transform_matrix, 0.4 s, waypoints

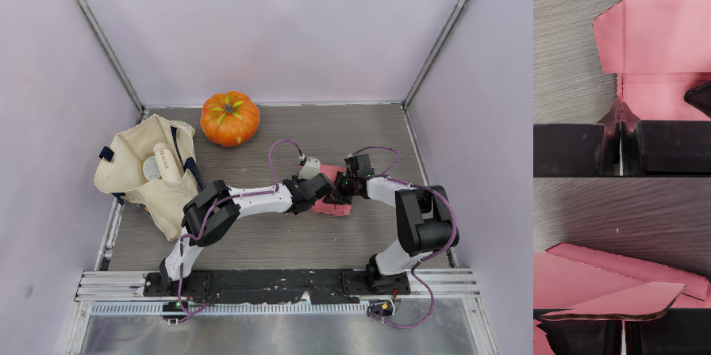R 286 -188 17, 37 41 -84, -22 -84 -50, 0. L 292 -98 49, 70 -13 -71, -19 -98 -1, 0. Camera -168 12 962, 50 1 -87, -1 -100 -2
right matrix: 0.904 -0.219 0.366 0.286 -0.367 -0.837 0.406 -0.188 0.218 -0.501 -0.837 0.017; gripper: 0.000
left matrix: 0.693 -0.191 0.695 0.292 -0.143 -0.981 -0.127 -0.098 0.707 -0.011 -0.708 0.049; gripper: 0.000

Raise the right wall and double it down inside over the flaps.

right matrix: 0.910 -0.247 0.332 0.278 -0.368 -0.852 0.373 -0.194 0.191 -0.462 -0.866 0.008
left matrix: 0.704 -0.183 0.687 0.291 -0.144 -0.983 -0.115 -0.097 0.696 -0.018 -0.718 0.039
